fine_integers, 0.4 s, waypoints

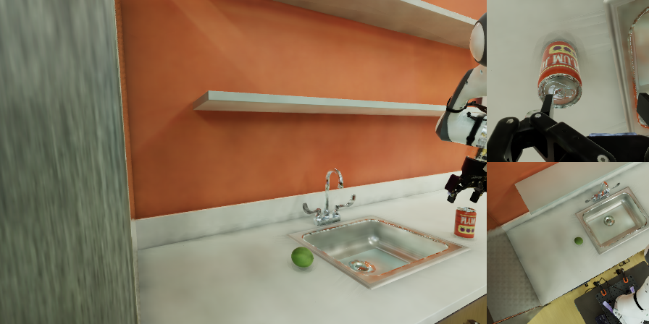R 452 -554 135, 26 -5 -96, 30 95 3, 83. Camera -12 489 396, 91 -40 -12, -40 -92 -2
45247,-55418,13466,4352,28413,-187,8295

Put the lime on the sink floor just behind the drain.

46458,-37076,12515,3076,28667,-396,8321
